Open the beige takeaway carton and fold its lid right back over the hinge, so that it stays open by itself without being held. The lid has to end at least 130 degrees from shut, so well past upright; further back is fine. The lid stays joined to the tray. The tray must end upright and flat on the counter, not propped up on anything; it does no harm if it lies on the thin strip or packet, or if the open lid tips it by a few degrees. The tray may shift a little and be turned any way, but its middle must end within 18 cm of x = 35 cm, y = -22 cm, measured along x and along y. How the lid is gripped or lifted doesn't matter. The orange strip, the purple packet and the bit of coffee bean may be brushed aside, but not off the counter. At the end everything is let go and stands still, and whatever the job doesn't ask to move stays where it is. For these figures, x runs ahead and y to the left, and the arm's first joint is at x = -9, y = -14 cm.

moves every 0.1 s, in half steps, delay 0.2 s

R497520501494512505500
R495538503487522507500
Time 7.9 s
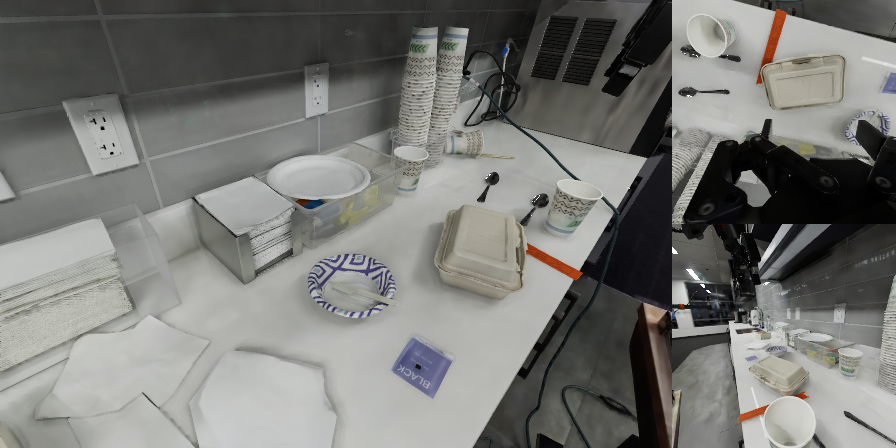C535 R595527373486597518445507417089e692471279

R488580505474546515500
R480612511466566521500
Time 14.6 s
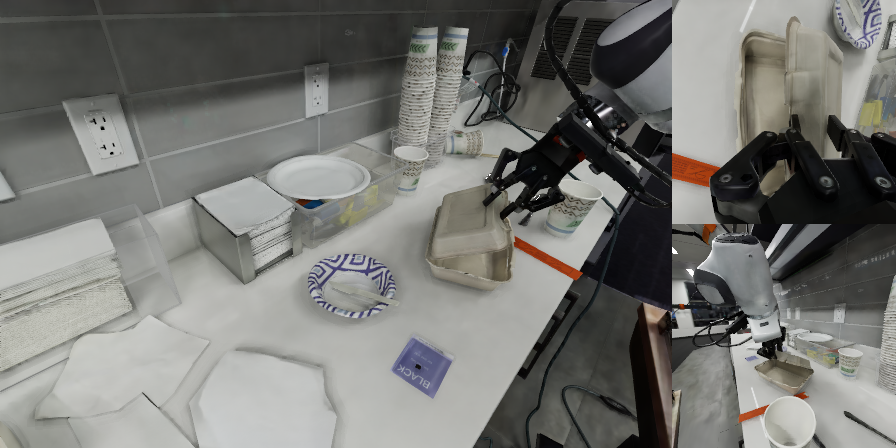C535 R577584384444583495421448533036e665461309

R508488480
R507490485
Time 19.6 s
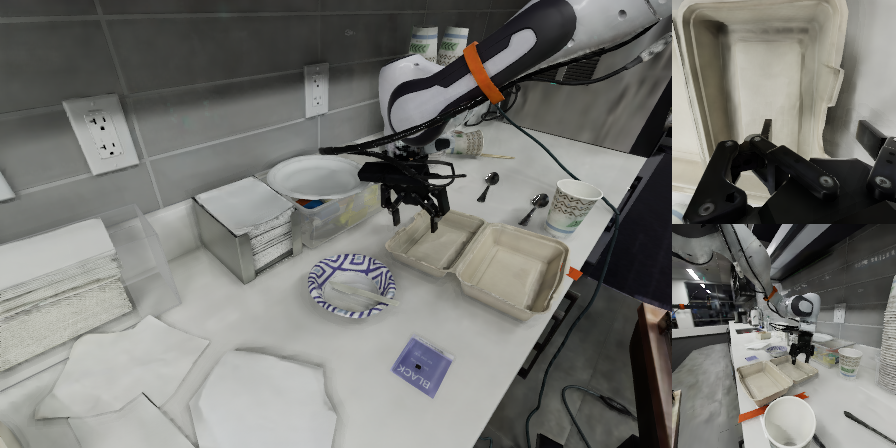C535 R548610402519597487424523561089e611486338

R532354466514498521500
R537354463507498511500
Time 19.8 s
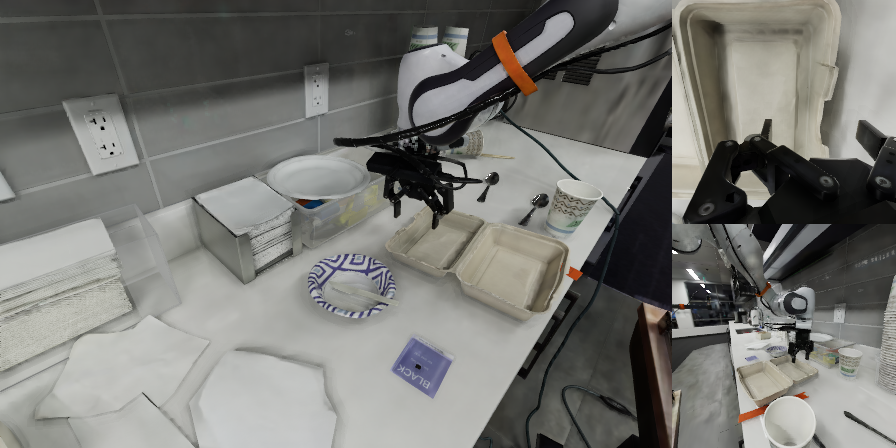C535 R548605402510599494422511562089e617480333

R540364460503500505500
R539398462
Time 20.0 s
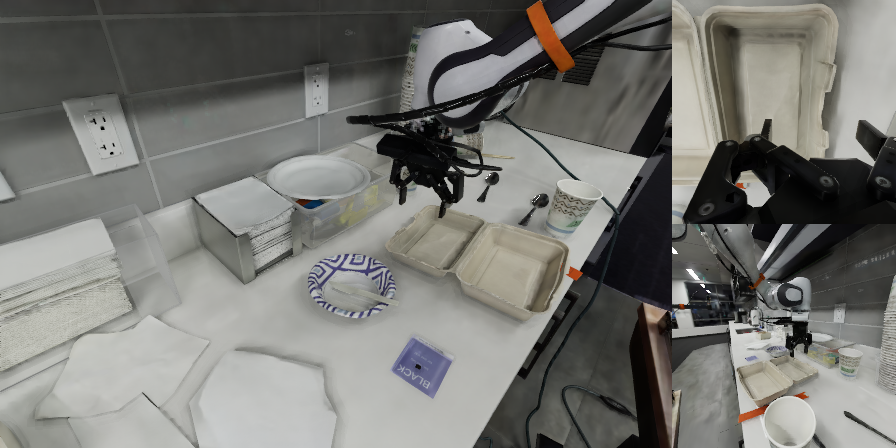C535 R549595401505600497422506562089e623474329

R533430468499500497500
R524462476
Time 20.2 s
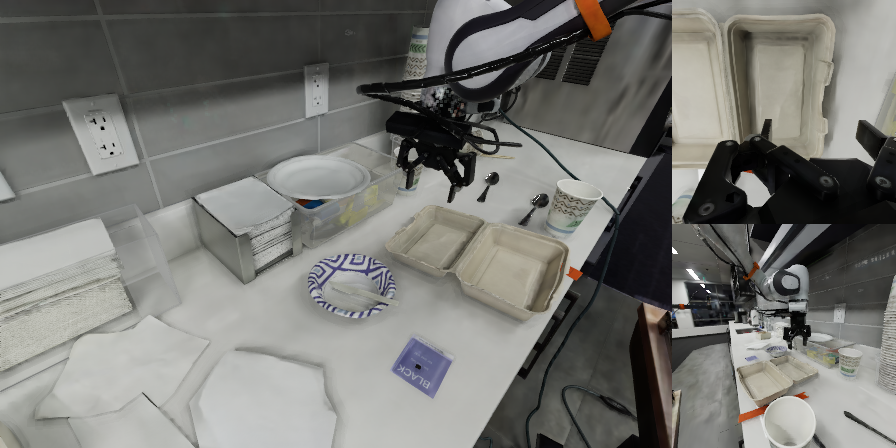C535 R552584398504600498422504562089e629469325

R516482482
R510492487
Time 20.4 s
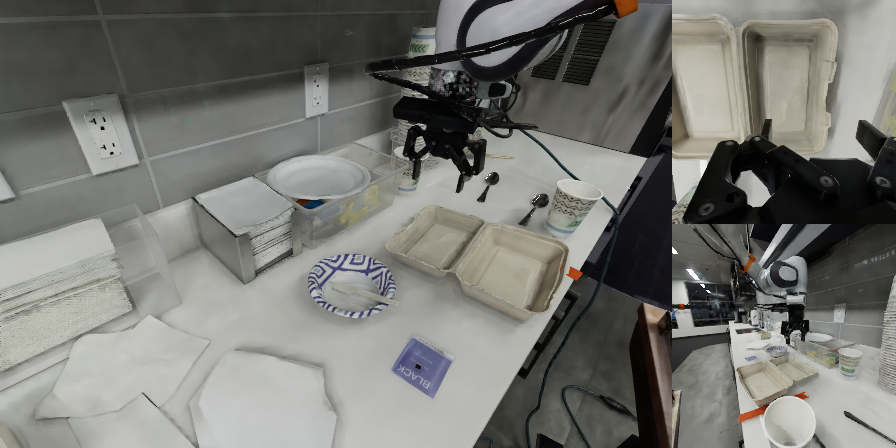C535 R554580397505600498422505562089e632468323

R508492488
R505490489
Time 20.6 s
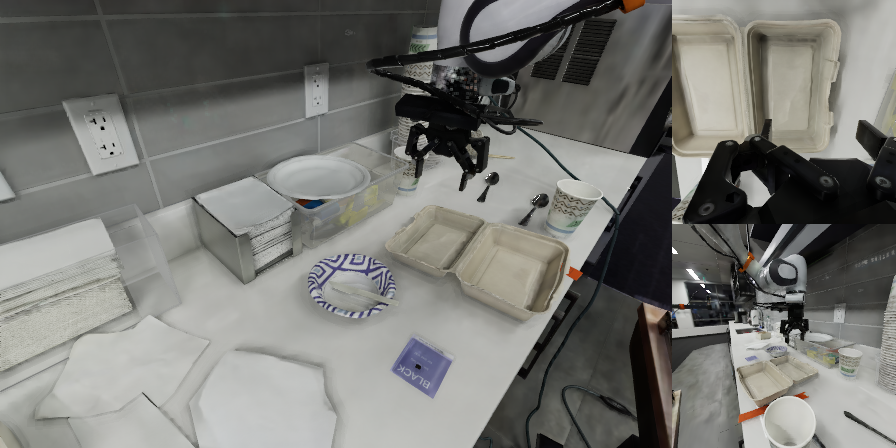C535 R554580397505600497422506562089e632468323

R504488493
R504490495
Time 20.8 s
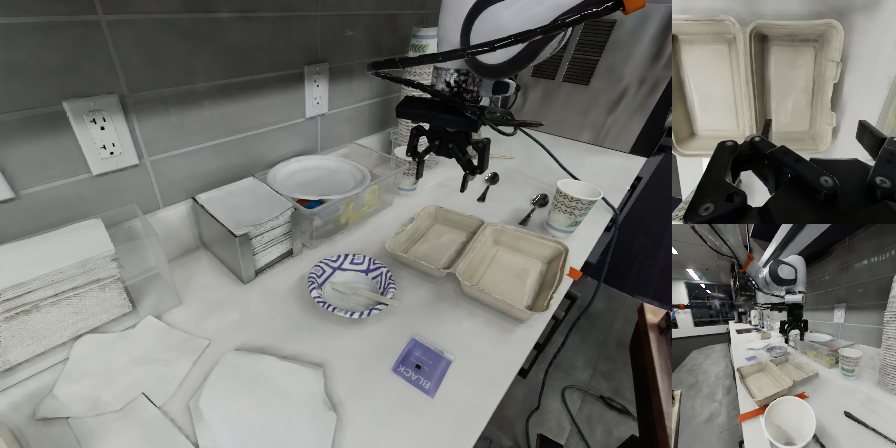C535 R554580396505600497422506562089e632468322

R503494499
hold
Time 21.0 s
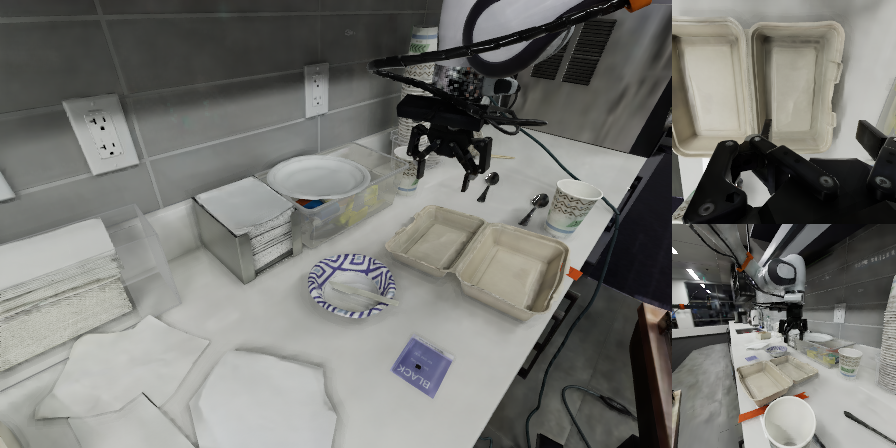C535 R555579395505600498422506562089e633467322

hold
R497504501
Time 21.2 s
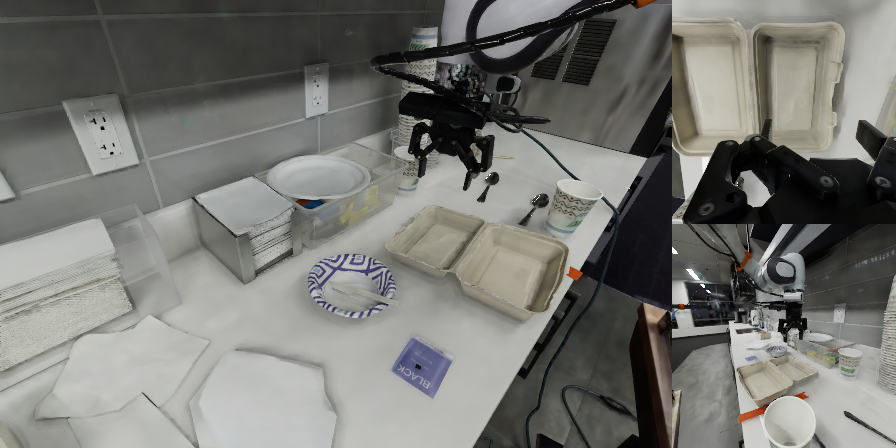C535 R555578395505600498422505562089e634467321

R497504501
R497504503
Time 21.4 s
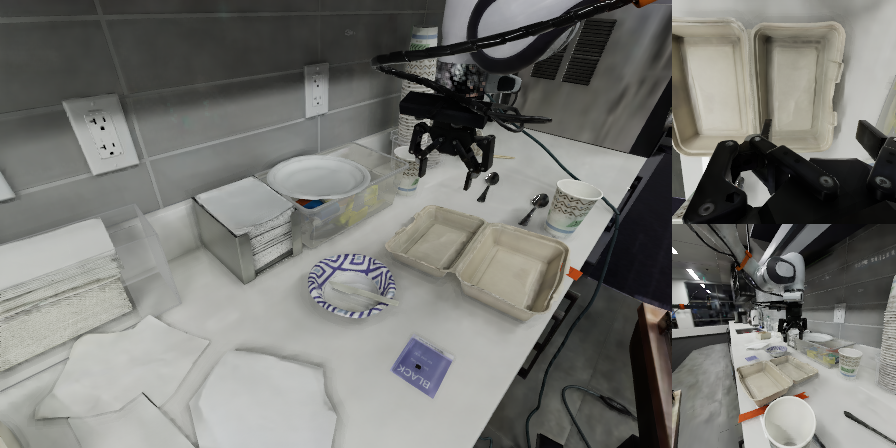C535 R555579395505600497422506562089e634467321

R497502503
R497502503
R497502503
R497502503
R497502503
R497502503
R497502503
R497502503
R497502503
R497502503
R497502503
R497500503
R497500503
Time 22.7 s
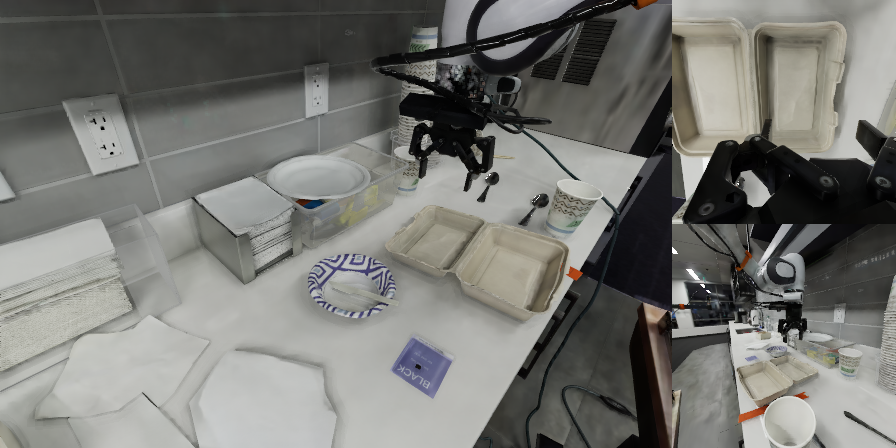C535 R555579395505600497422506562089e634467321

R497498503
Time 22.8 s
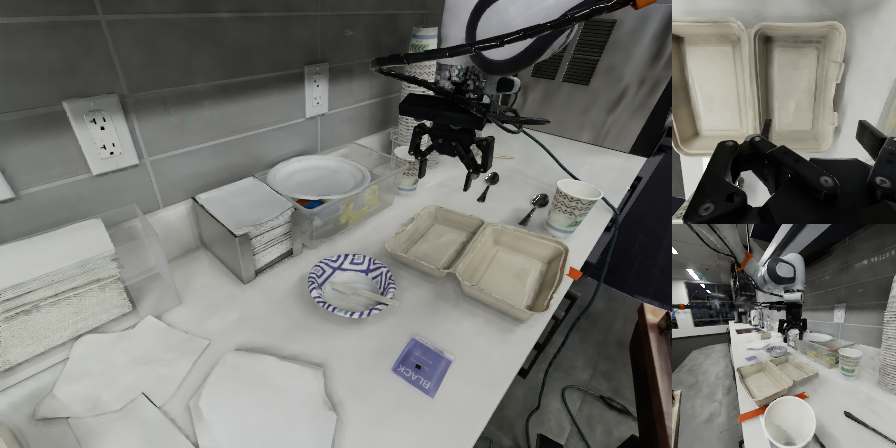C535 R555579395505600497422506562089e634467321

done
